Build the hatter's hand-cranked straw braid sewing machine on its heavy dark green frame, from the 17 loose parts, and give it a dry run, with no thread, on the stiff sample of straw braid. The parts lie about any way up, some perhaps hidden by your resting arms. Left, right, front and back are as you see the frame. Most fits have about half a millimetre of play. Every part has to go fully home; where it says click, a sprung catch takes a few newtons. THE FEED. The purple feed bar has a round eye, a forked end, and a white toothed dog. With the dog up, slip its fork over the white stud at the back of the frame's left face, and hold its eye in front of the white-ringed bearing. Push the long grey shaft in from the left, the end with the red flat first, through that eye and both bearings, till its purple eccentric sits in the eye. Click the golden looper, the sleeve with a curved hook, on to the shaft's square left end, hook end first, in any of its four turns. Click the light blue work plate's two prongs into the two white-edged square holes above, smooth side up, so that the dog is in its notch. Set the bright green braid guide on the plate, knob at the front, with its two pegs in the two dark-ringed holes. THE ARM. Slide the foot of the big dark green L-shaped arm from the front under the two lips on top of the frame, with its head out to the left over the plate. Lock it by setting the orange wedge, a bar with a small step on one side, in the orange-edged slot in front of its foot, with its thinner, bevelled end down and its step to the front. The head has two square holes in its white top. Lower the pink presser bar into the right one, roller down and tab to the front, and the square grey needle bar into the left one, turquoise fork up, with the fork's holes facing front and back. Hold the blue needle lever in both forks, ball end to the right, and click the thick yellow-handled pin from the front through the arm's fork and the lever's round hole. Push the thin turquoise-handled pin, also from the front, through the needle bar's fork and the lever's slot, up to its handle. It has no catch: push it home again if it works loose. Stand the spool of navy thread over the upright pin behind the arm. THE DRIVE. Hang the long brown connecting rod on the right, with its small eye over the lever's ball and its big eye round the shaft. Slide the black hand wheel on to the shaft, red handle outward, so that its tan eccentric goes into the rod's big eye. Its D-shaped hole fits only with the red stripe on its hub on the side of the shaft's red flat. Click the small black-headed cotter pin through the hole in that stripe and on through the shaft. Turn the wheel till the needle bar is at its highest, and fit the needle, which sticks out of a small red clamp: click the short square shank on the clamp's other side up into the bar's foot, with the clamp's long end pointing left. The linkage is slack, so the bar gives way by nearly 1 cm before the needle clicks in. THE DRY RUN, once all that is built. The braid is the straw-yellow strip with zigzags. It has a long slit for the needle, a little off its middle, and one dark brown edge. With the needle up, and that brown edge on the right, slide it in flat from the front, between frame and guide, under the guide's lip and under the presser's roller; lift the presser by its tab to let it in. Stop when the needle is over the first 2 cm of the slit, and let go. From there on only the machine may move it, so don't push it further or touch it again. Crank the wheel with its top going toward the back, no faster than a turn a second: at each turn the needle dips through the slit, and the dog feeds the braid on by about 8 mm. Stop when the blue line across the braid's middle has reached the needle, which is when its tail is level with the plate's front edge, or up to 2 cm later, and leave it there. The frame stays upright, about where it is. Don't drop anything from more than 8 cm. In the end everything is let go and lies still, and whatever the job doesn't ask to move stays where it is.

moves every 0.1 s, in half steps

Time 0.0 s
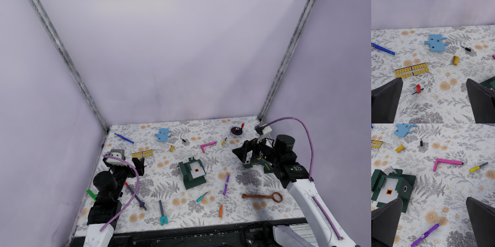C545 R561653364444529577583517554088 L439653350512508599599492489088

R505494511490506497500 L493496509490498501500
R510490519482510494500 L486490517480494502500
R527480535461522486500 L477476530460490502500
R540464544450532479500 L468460541445486503500
R553464535439538470500 L463462535431484505500
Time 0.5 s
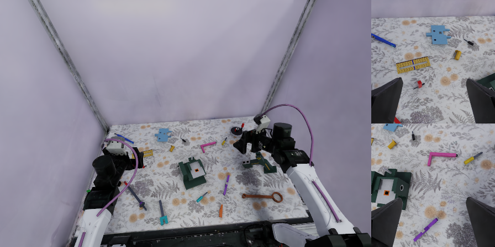C545 R564649370452544576588521544088 L437649357510526596599489493088

R563486516429540463500 L458482520421484507500
R570510483422538458500 L459506492413486508500
R574520461418536452500 L458516472409486507500
R572522441424530453500 L462524452407488509500
R567518432430526455500 L466526436407490509500
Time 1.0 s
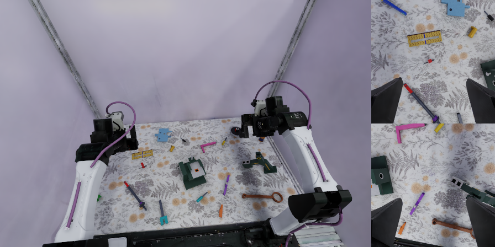C545 R574646375479579558598512518088 L431645363501567575599492506088

R555516431445518463500 L469526423415494508500
R544510438459514470500 L472524415423494507500
R529506449474508479500 L480518420439496506500
R520498464485504487500 L485510430453498506500
R512494479493504493500 L491504447469500505500
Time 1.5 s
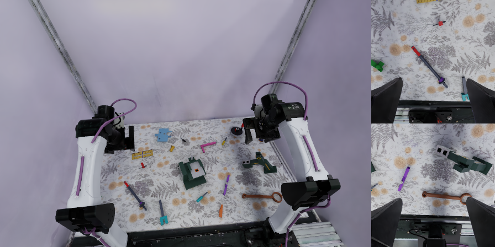C545 R580649367494591540599502511088 L428648355498589545599497511088

R507490491498502496500 L492498461482502504500
R506490497 L492496475490502503500
R504490498 L491494485496502504500
R504492498 L493492491
R504496498 L493492493
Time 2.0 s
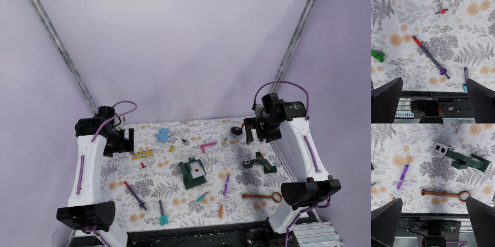C545 R580647366495591540599501511088 L428649352498592540599498511088

L492492495
L494496495
hold
hold
hold
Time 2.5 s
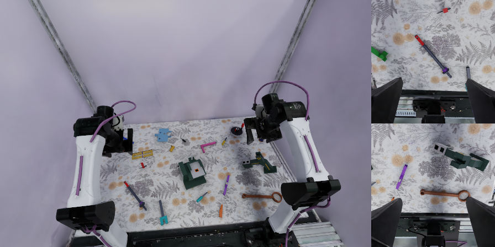C545 R581647366496592540599500511088 L427648351497592540599499510088

hold
R484510517504498496500 L500526498491490493500
R469518531509494493500 L500552496481482486500
R432538562521488486500 L496608482458460474500
R403556589532482481500 L495658467437444462500
R376564601544482480500 L501684450426428457460
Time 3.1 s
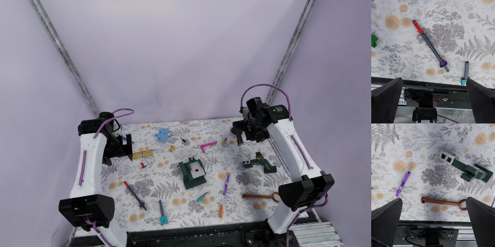C545 R569655371498590543598492520088 L424663348500598519596495527082

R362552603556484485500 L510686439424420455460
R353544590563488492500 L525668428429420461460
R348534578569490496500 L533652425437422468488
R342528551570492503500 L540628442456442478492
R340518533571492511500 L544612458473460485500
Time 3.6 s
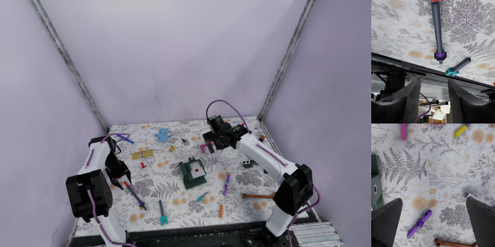C545 R539673378497577563591476533088 L425694333519596479576500565038

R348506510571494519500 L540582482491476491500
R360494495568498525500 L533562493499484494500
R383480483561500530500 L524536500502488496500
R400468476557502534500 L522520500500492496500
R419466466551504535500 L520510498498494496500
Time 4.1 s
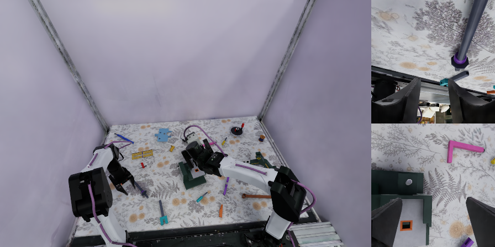C545 R513683370486558580589471536088 L427704332521596479571500570038

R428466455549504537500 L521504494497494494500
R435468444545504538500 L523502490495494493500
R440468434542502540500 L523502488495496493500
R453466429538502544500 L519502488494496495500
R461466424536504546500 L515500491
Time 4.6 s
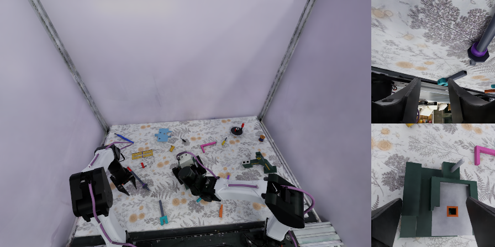C545 R501688355475540588589475537088 L429704331523595479570499571038

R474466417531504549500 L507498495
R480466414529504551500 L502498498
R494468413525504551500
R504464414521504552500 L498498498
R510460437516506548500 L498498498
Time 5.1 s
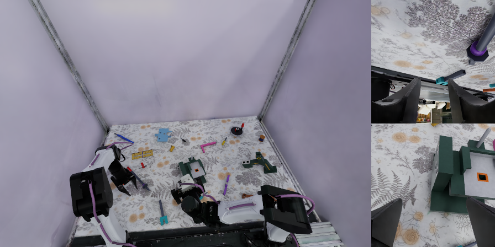C545 R497692335464524590590485540088 L430705331523595478569499572038

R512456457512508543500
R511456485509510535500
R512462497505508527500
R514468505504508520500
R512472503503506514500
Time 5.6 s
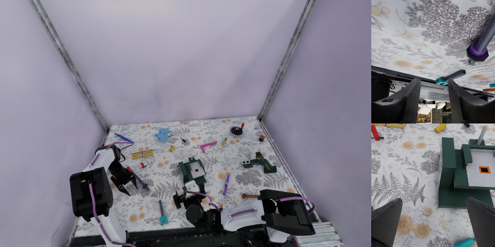C545 R497690331463516592592494538088 L430705331523595478569499572038

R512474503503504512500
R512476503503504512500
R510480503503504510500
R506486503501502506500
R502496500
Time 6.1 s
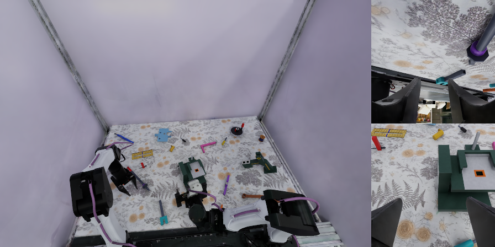C545 R498686332464513593593500536088 L430705331523595478569499572038

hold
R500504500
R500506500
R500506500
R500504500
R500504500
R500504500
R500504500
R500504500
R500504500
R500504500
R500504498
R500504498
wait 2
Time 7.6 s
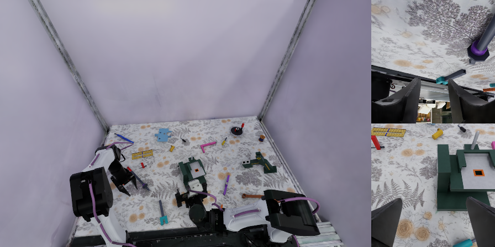C545 R498686332465513593593499536088 L430704331524595478569499572038

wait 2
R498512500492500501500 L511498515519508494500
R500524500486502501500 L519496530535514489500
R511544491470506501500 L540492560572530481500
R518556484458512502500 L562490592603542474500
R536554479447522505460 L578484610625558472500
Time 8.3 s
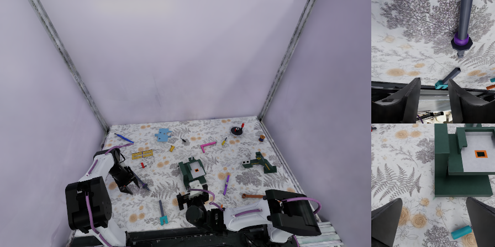C545 R501694329467526591594501534083 L434703334528596501577477560038

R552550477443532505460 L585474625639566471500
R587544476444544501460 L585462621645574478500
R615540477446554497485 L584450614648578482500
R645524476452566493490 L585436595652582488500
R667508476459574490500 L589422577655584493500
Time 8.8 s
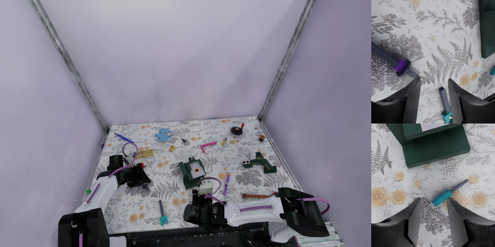C545 R516702325489554583599508508036 L449700344549572550584445496038

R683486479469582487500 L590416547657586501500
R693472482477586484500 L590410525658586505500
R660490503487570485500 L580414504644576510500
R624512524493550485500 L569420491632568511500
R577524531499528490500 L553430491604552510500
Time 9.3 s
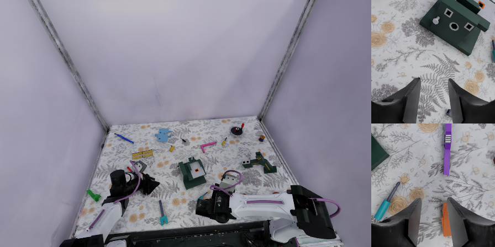C545 R542702325525564573594501466036 L462694342572531562569474433038

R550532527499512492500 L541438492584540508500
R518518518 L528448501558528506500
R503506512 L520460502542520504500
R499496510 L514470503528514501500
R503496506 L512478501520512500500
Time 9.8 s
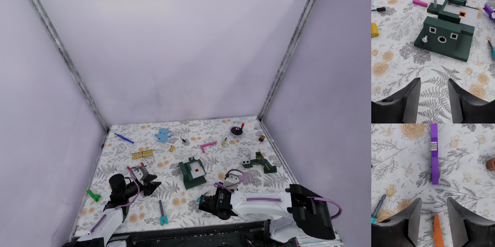C545 R545705327528565571593501463036 L464688341578518560562494422038

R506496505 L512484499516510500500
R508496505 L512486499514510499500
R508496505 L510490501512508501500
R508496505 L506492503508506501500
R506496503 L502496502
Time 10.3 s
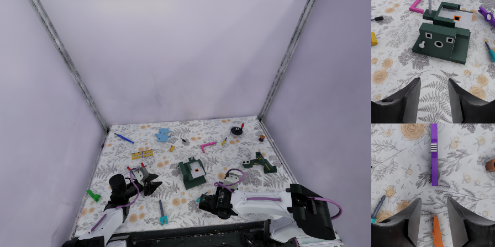C545 R546705327528565571593500463036 L466687341580515558559498419038

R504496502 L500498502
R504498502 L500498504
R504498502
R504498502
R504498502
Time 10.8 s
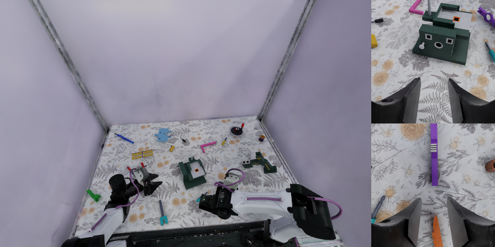C545 R546705327528564571593500463036 L466687341581514557558499419038

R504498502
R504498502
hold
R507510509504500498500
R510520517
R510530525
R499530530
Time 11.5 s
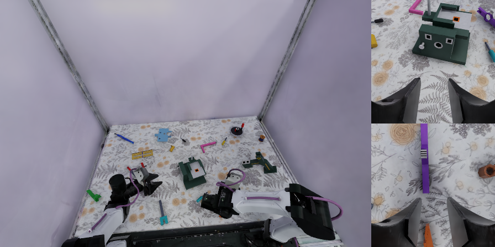C545 R550708329532563571592496462036 L466687341581514557558499419038

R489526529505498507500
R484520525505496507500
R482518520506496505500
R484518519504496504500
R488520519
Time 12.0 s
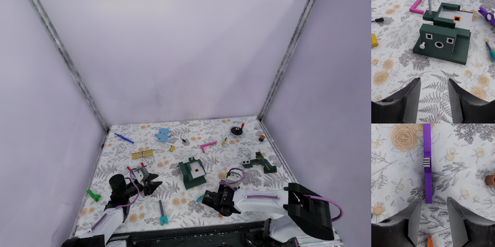C545 R550710332530562572593498463036 L466687341580515558559499419038

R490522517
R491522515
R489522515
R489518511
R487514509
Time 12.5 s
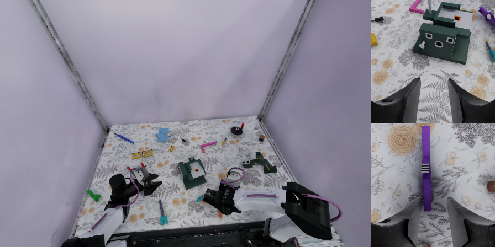C545 R551712334530562572593498463036 L466687341580515558559499419038

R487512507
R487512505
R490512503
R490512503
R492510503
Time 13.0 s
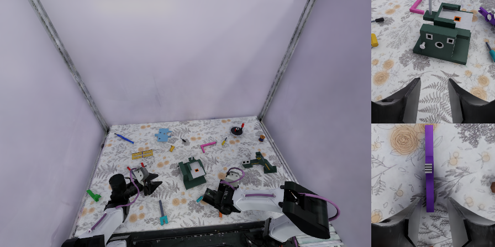C545 R550714335530562573593498464036 L466687341580515558559499419038

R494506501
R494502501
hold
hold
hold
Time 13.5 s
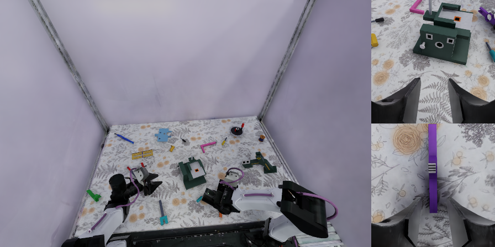C545 R550714335529562573593499464036 L466687341580515558559499419038

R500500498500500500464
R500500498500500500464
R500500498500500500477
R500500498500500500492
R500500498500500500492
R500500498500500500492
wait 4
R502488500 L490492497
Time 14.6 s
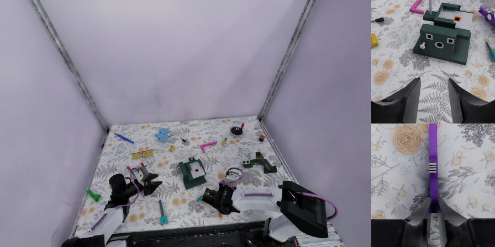C545 R550714335529562573593499464010 L466687341580515558559499419038

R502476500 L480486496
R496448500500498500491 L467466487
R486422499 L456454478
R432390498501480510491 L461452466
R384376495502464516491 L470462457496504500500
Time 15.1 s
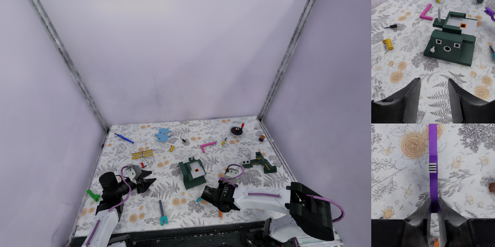C545 R546705335526562574594500466010 L459677341578513561561504421038

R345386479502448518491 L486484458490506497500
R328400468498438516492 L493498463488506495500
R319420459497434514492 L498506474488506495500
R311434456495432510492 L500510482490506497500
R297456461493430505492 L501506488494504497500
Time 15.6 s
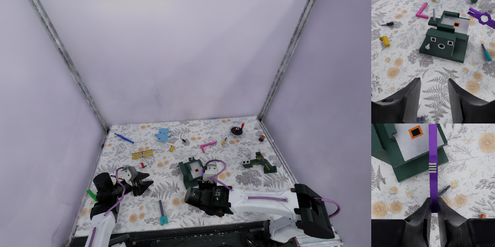C545 R516689330494562579600507501010 L458675337579514559560500420038

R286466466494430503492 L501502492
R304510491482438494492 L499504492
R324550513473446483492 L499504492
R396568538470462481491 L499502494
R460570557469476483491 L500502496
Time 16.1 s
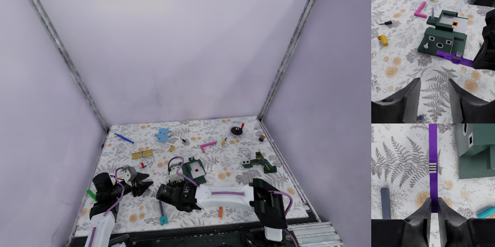C545 R488699331482572567596497529010 L457675336580515559559499420038

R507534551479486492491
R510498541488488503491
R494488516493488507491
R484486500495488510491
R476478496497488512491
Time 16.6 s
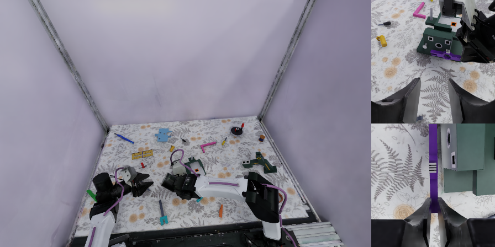C545 R493704338486578561595493531010 L458675336580514558559499419038

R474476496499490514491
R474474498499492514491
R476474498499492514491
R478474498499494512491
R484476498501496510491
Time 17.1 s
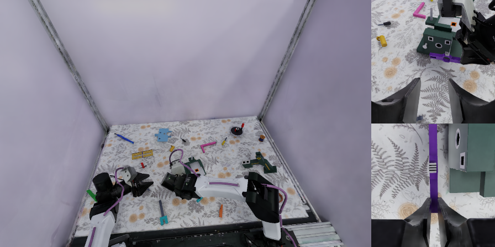C545 R491704337482579559594496534010 L458675336580514558559499419038

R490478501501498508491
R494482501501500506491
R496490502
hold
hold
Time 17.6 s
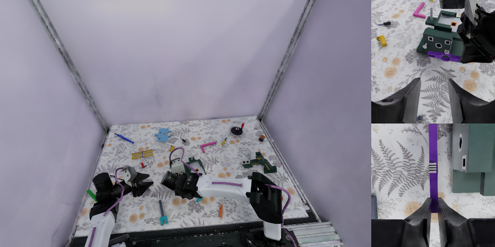C545 R489701337478577560594499535010 L458675336580514558559499419038

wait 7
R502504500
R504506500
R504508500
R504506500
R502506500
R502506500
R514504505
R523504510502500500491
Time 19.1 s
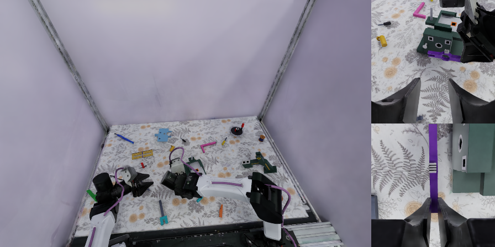C545 R489701338479577560594499535010 L458675336580514558559499419038

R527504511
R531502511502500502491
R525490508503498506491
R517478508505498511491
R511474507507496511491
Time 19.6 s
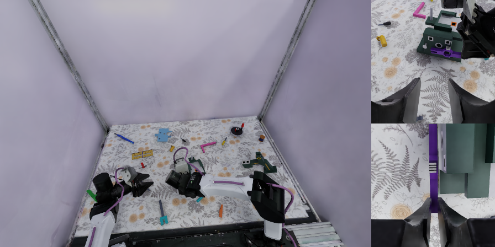C545 R495703339481578560594497533010 L458675336580514558559499419038

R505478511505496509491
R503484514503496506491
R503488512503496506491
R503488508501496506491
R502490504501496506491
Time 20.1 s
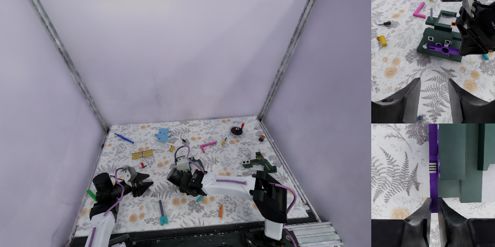C545 R495702341480577561594499533010 L458675336580514558559499419038

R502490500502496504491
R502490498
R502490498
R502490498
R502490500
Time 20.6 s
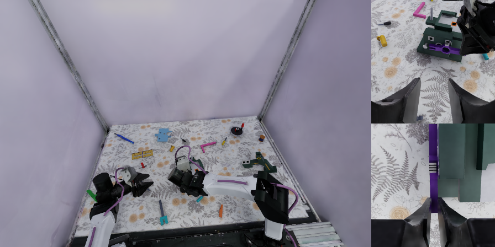C545 R495702341479576561594499534010 L458675336580514558559499419038

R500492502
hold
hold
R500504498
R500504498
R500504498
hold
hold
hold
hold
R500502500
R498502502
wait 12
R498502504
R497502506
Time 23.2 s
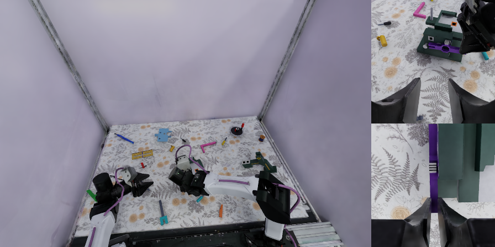C545 R495701342477576561594500534010 L458675336580514558559499419038

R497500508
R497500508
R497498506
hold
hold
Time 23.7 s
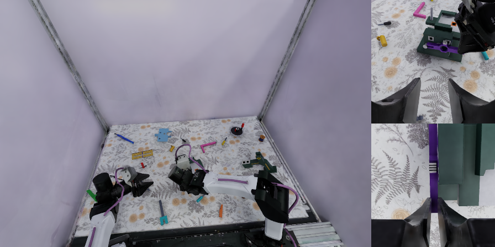C545 R495701343478576561594501534010 L458675336580514558559499419038

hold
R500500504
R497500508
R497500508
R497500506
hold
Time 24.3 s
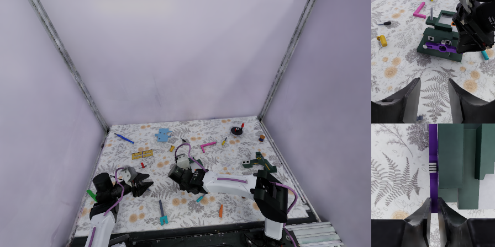C545 R494701344478576561594500534010 L458675336580514558559499419038

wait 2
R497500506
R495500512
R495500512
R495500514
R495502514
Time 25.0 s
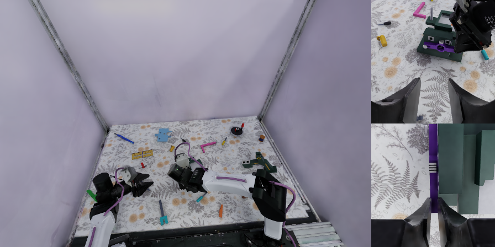C545 R494701345478576561594500534010 L458675336580514558559499419037

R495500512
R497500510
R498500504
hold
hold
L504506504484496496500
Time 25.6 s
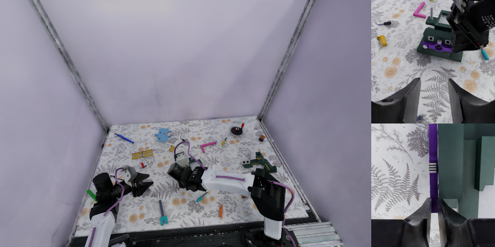C545 R493701346478576561594500534010 L457675336580514558559499419037

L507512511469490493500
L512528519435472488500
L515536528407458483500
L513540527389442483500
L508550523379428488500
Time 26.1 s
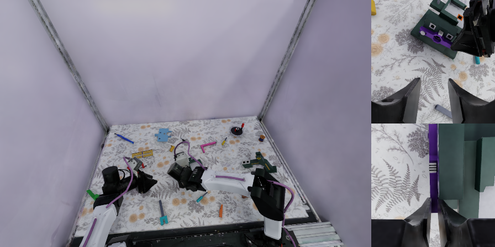C545 R493701346477576561594500534010 L461682339572534561570464438037

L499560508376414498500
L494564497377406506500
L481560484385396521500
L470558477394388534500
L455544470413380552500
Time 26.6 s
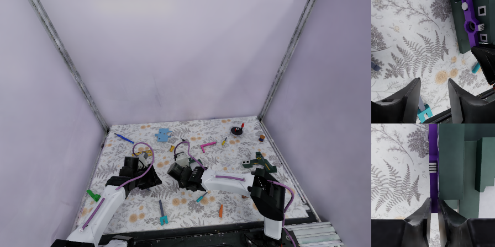C545 R493701346477576561594500534010 L462693338538579548587452511037

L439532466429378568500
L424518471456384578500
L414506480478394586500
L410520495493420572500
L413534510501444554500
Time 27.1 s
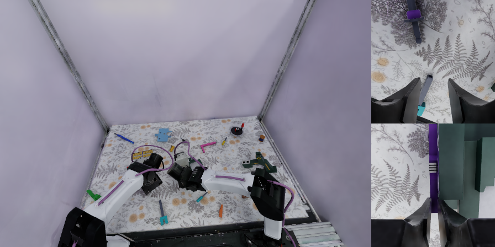C545 R493701346477576561594500534010 L455699334481593530576495565037

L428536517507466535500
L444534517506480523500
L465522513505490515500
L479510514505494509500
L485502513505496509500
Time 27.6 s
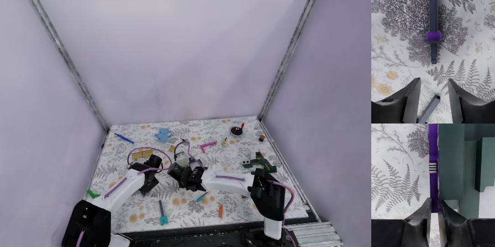C545 R493701346477576561594500534010 L449704336470591528569500572037

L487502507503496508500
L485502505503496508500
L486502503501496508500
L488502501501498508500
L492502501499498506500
